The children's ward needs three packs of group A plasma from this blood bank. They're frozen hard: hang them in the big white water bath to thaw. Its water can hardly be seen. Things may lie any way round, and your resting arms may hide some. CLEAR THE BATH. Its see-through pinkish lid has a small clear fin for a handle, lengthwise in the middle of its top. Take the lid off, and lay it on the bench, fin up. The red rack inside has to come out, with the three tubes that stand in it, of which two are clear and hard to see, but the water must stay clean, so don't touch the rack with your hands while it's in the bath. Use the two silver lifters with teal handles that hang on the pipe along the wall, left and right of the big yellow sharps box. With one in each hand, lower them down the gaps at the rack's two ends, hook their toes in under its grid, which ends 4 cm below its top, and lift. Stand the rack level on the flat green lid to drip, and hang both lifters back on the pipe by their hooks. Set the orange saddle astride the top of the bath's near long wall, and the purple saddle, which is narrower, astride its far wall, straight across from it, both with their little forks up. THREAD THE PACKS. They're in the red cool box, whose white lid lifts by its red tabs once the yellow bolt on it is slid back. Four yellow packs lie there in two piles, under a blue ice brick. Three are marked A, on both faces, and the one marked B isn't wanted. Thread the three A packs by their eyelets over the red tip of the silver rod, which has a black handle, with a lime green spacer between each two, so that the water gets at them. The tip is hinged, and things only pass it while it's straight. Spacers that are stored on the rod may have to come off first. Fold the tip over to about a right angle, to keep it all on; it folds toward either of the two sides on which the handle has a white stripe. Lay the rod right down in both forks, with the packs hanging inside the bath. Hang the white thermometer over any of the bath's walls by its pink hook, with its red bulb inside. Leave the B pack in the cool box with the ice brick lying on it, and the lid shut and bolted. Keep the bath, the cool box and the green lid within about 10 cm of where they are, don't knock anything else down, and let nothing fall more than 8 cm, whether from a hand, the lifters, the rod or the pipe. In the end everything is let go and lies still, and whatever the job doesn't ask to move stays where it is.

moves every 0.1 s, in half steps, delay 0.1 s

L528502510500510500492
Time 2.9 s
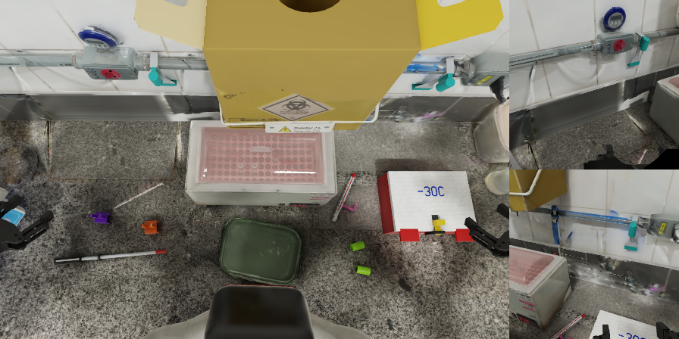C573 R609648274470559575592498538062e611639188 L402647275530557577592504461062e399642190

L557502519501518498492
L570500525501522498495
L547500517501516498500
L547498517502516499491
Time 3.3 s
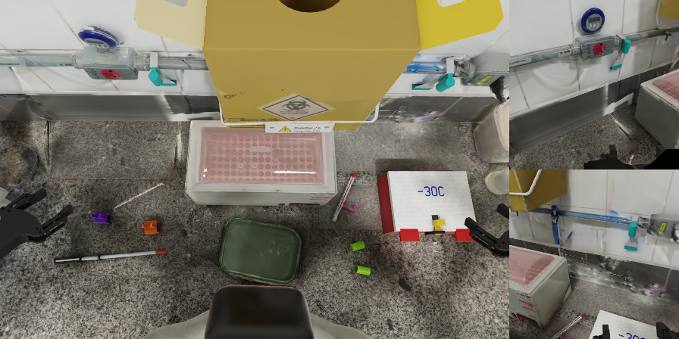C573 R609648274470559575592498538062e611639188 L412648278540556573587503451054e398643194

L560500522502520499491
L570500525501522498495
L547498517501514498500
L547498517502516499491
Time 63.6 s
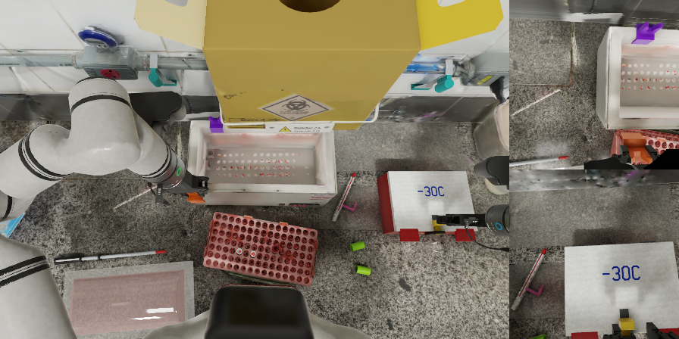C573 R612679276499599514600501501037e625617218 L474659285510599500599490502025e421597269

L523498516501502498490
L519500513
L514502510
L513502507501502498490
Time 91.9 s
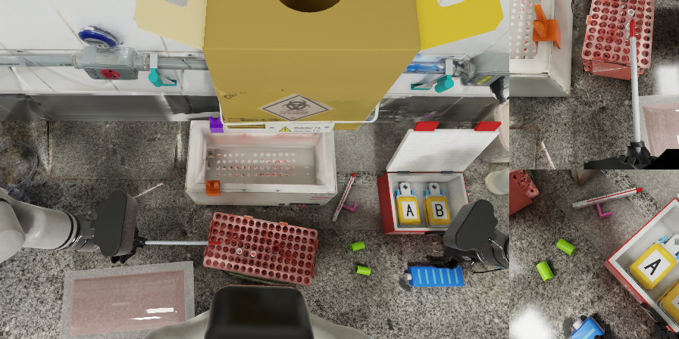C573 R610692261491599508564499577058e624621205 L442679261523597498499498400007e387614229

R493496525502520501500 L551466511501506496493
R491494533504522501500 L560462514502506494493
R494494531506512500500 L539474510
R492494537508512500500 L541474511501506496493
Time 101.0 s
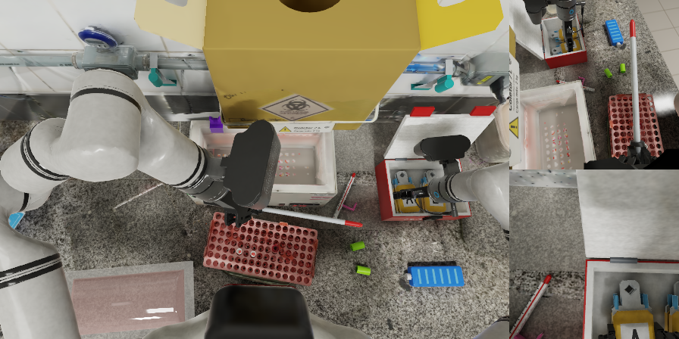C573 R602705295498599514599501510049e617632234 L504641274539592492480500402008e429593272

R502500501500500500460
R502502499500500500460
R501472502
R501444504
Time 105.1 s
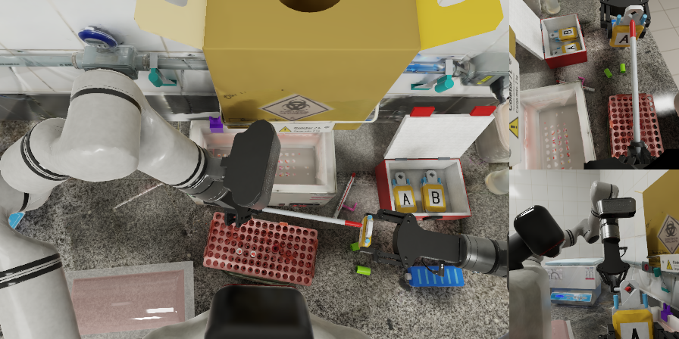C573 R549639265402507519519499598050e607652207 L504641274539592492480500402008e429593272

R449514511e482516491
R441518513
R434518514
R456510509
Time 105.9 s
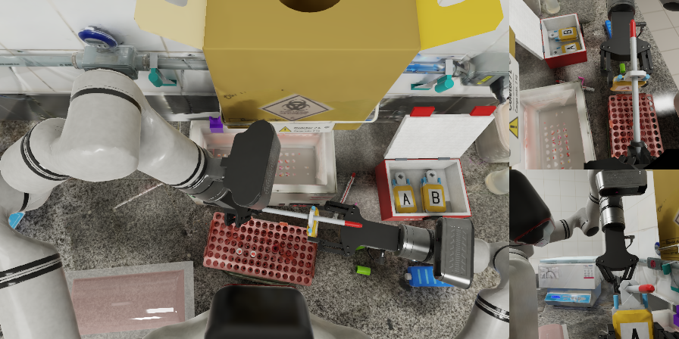C573 R528645269402507519519500598050e597660207 L504641274539592492480500402007e429593272

R452512510
R454510509
R474504505
R478502505
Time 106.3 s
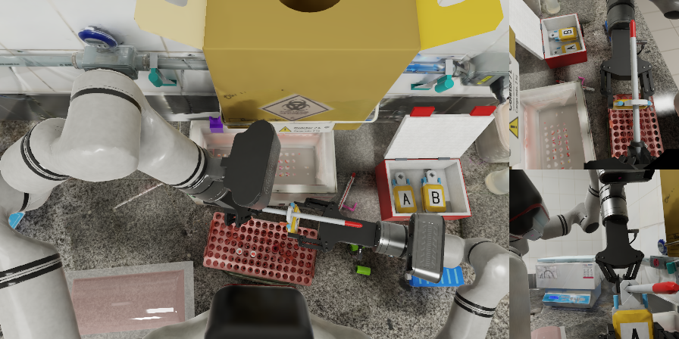C573 R520647271402507519519500598050e593663208 L504641274539592492480500402008e429593272

R474504505
R476504504
R481502503
R482502504
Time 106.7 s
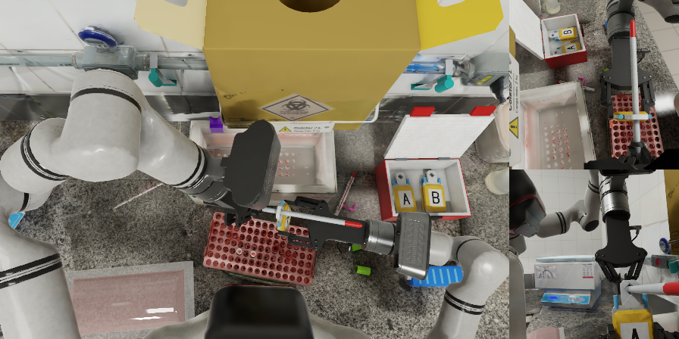C573 R516649272402507519519500598050e590665208 L504641274539592492480500402008e429593272

R485502502
R487502501
R489500501e507496496
R489500503e509494496
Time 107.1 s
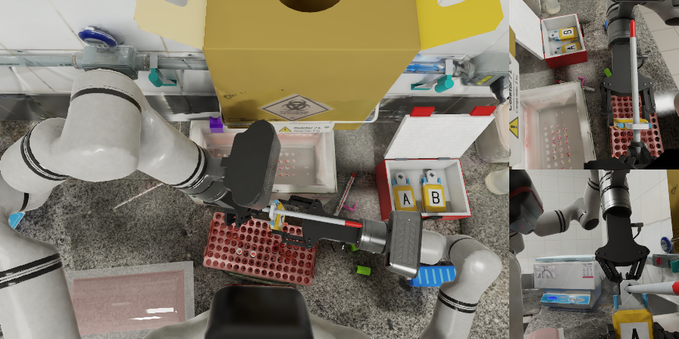C573 R513649272402507519519500598050e589665209 L504641274539592492480500402008e429593272

R490502499
R494500498
hold
hold
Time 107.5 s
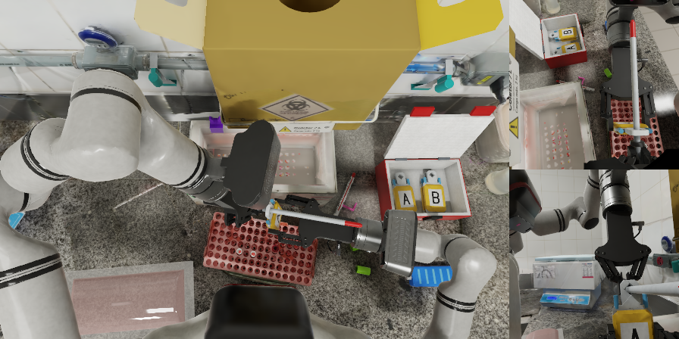C573 R512650272402507519519500598050e590665208 L504641274539592492480500402008e429593272

hold
R498498499500500500514
R498498499500500500511
R498500499500500500509
hold
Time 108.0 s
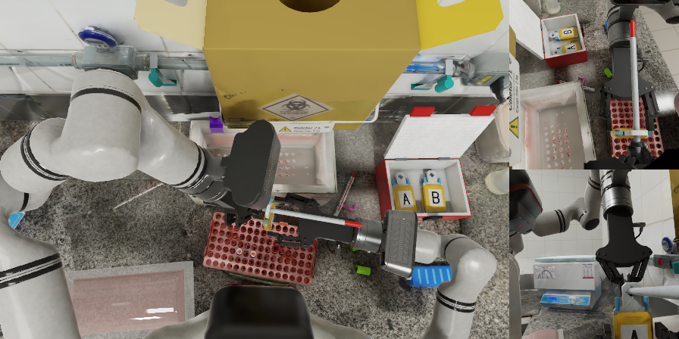C573 R511649272402507519519500598059e590665208 L504641274539592492480500402008e429593272

hold
hold
hold
R528492495
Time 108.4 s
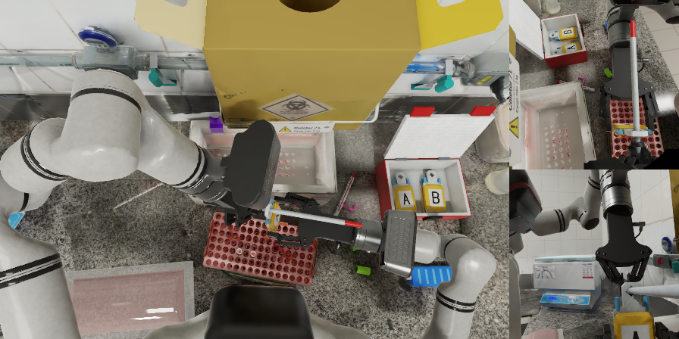C573 R511649272402507519519500598059e590665208 L504641274539592492480500402008e429593272

R557484488
R541492492
R542498490
R561498487
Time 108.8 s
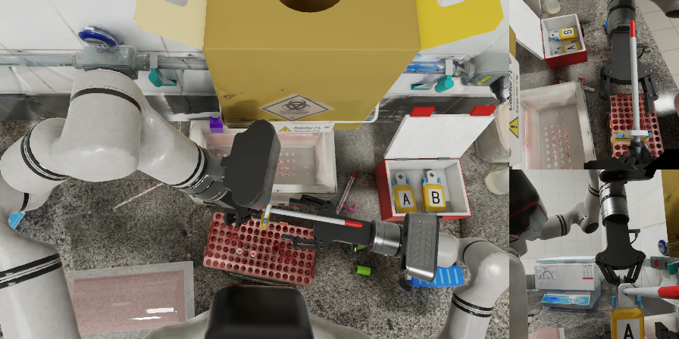C573 R519647271402507520520500598059e594662207 L504641274539592492480500402008e429593272

R550500491
R548500490
R563498488
R550498491
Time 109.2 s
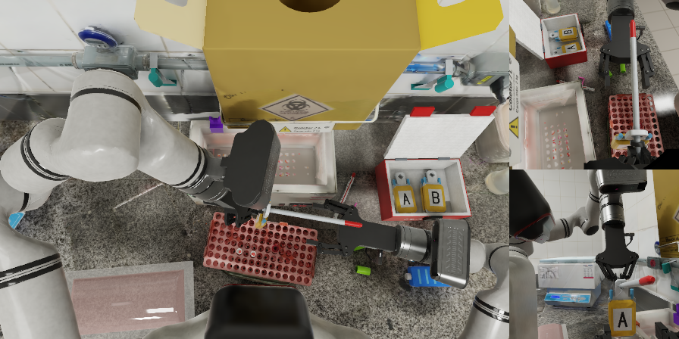C573 R531647269402507520520500598059e599659205 L504641274539592492480500402008e429593272

R548504490
R563508488499498496500
R546506491
R535526495501492488494
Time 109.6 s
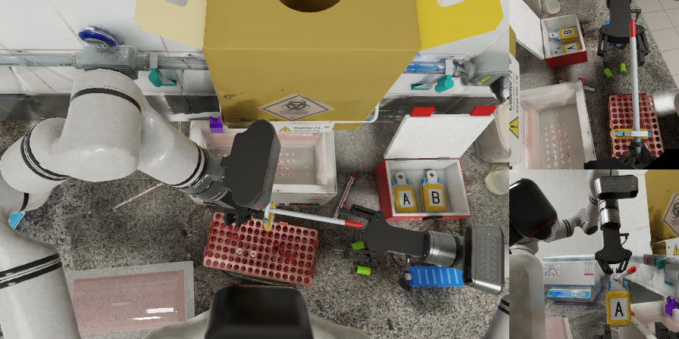C573 R542648267402508519519500598059e604655205 L504641274539592492480500402008e429593272

R540548496503486482494
R536544497500488484500
R534544497501488482492
R538556498500484477492
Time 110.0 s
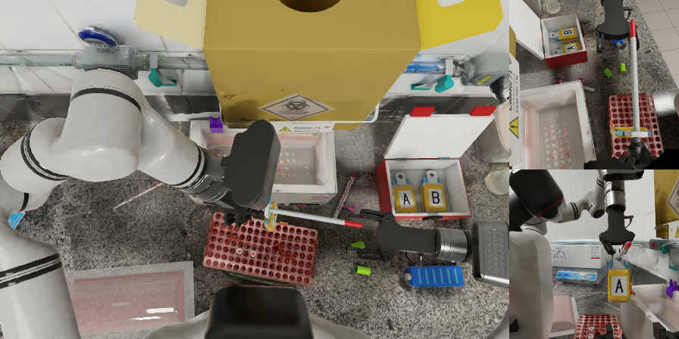C573 R549656266402518512512497599053e609651210 L504641274539592492480500402008e429593272

R535554499499484479495
R535554499501486480491e530462529
R537558500502486478492e530458529
R539552502500488477495
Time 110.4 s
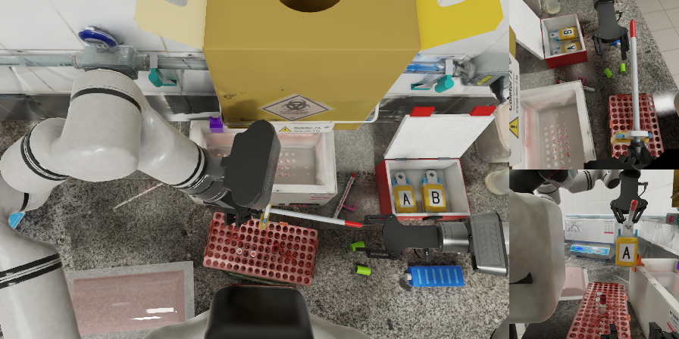C573 R556668265406533502500496600043e613646217 L504641274539592492480500402008e429593272

R537552502499486479492
R539558500499484479492
R535554501501486480495e512468532
R535552501502486478500e513468530
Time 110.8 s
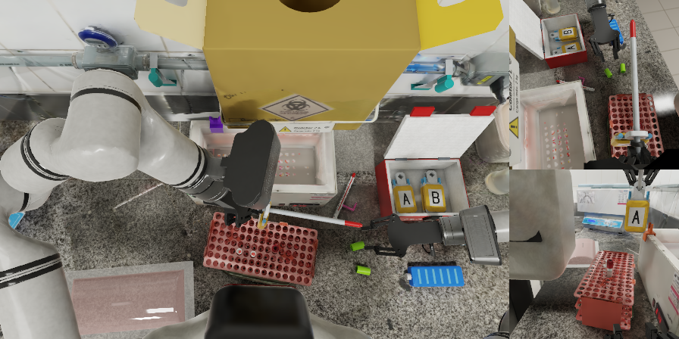C573 R564681265412547492489496599034e616641224 L504641274539592492480500402008e429593272

R540552504502488478500
R536548503501488482500
R522528502499492487500
R516522502501494490500
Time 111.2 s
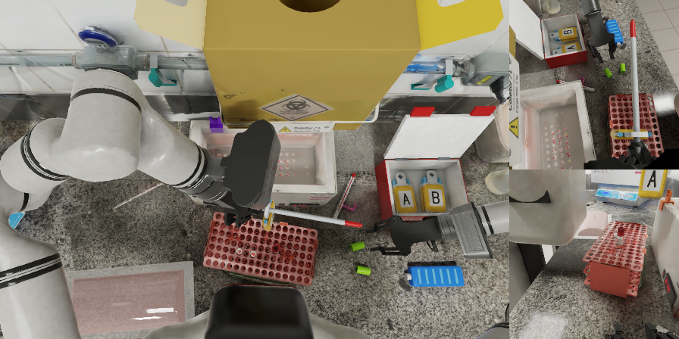C573 R571691265420558485480498598033e616636230 L504641274539592492480500402008e429593272

R520526503501494490500
R518524503501494490500e504484516
R514518504502494492500e505482512
R513512506502496494500
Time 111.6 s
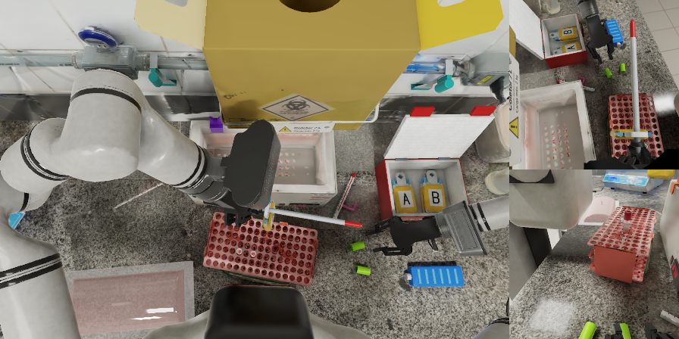C573 R574696264425563481475499597033e616635232 L504641274539592492480500402008e429593272

R511510505502498494500
R510510503
R508508500501498496500
R508508500499498496500
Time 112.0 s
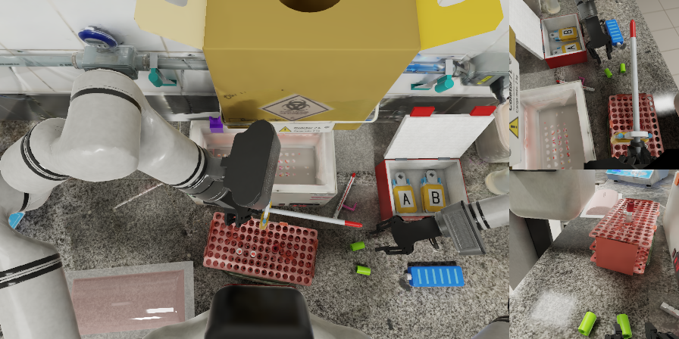C573 R576699265427566481474499596033e616634234 L504641274539592492480500402008e429593272

R506508502499496496500
R505508503
R503504503
hold
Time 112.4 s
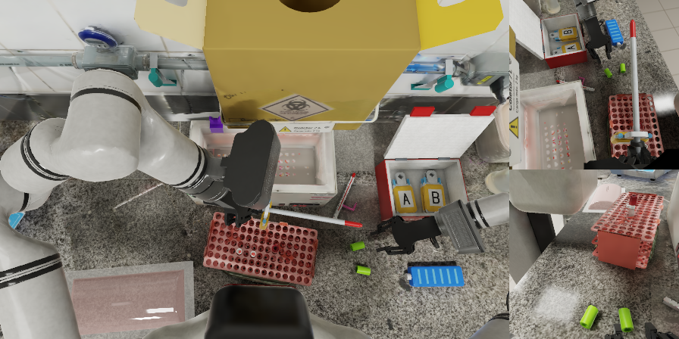C573 R577700265429567479472501596033e616633235 L504641274539592492480500402008e429593272

Re504492499
Re504492499
R503496505
hold
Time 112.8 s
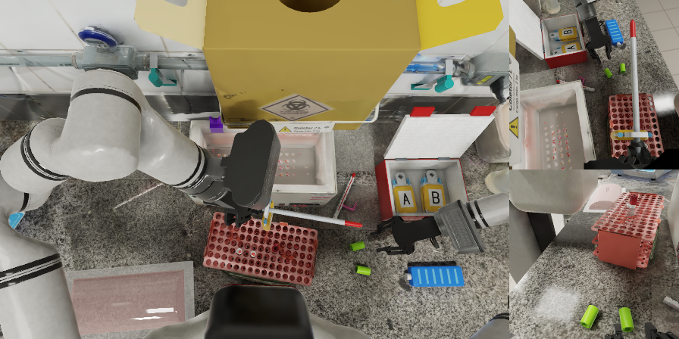C573 R577700265429567479472501596033e616633235 L504641274539592492480500402008e429593272

hold
hold
hold
hold
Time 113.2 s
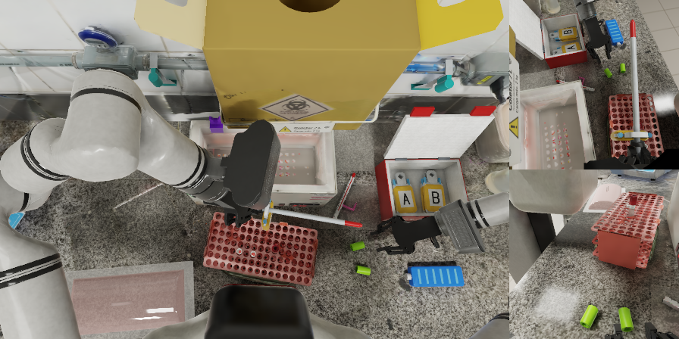C573 R577700265429567479472501596033e616633235 L504641274539592492480500402008e429593272

hold
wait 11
R472514495501498498500
R447526488
R460520487
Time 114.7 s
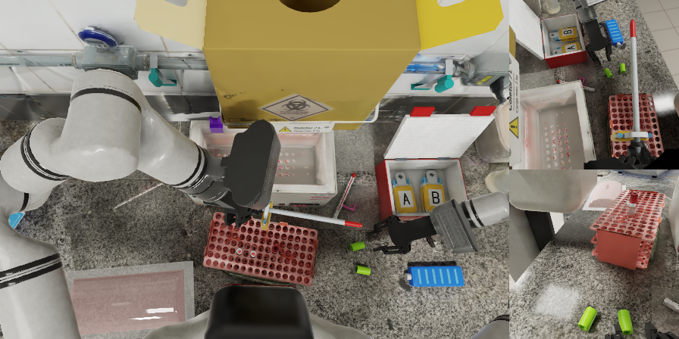C573 R574702265430569479471501596033e616634234 L504641274539592492480500402008e429593272

R476518489
R476522489
R484526492
R493526496
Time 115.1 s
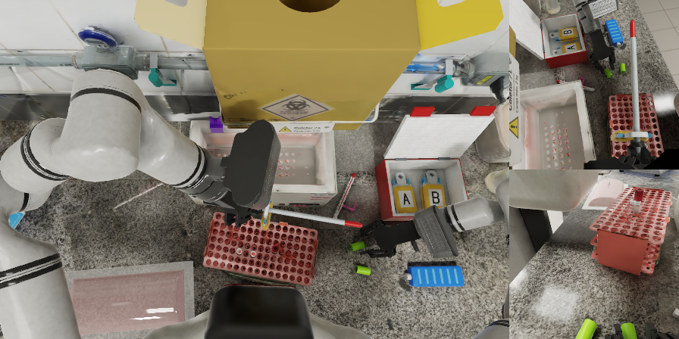C573 R568706263430568479471500596033e616637231 L504641274539592492480500402008e429593272

R497520497
R496512499
R498508499500498500467
R498504499500498500467
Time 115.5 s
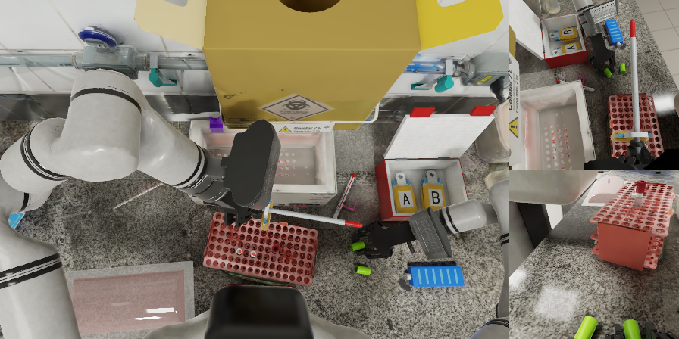C573 R568709263430568478471500596026e615639231 L504641274539592492480500402008e429593272

R498500499500500500481
R499500498499500502483
R499500498499500502483
R498500499500500500483
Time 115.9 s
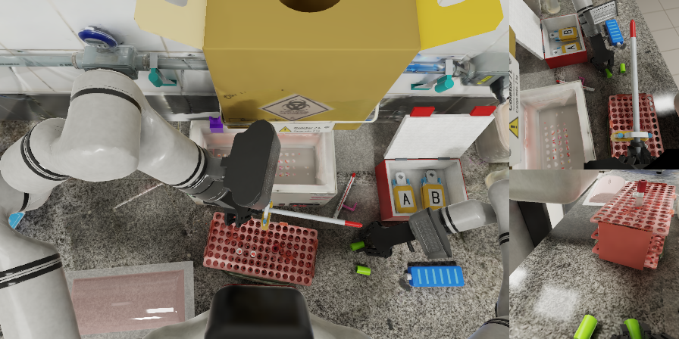C573 R568710263430568478470500596017e615639231 L504641274539592492480500402008e429593272

R502466501
R508430502
R501406502501508496490
R489400501501516490490
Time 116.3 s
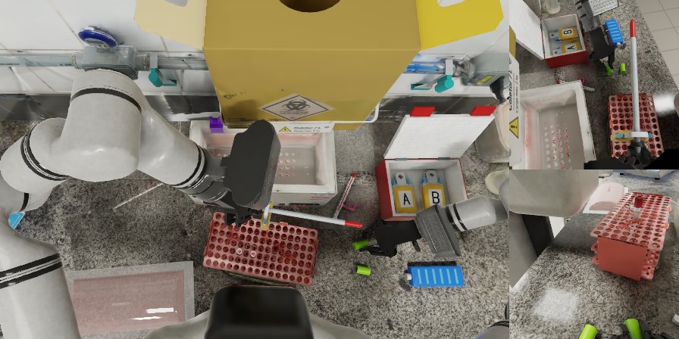C573 R567700263430568479472501596017e617635229 L504641274539592492480500402008e429593272

R488400499501518488490
R487400501503518488490
R485398500503518490490e517452474
R484398500501518490490e515448483
